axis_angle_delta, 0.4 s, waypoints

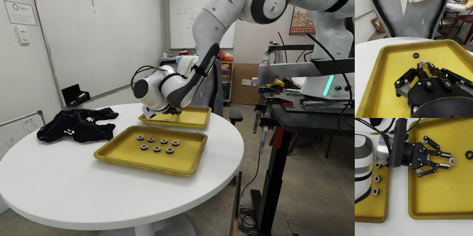R 617 -9 23, -17 -82 -54, -98 20 0, 23. Camera 403 872 342, 21 -91 -36, -97 -22 -1

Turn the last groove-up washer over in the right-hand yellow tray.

position: 0.5 -0.2 -0.2; rotation: -0.98 0.19 0.08 2.8; gripper: 0.0
